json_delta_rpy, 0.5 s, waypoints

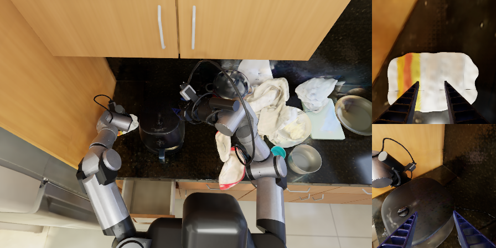R 534 89 345, 49 72 -49, 83 -56 0, 60. L 587 413 36, 43 21 -88, 45 -89 0, 43. Camera 57 36 1122, 44 2 -90, 3 -100 -1

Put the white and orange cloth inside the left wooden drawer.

{"right": {"position": {"x": 0.0, "y": 0.0, "z": -0.1}, "rotation": {"roll": 0.0, "pitch": -0.1, "yaw": 0.0}}, "left": {"position": {"x": -4.1, "y": -1.5, "z": -9.4}, "rotation": {"roll": -0.1, "pitch": 1.1, "yaw": -0.2}, "grip": 0.41}}
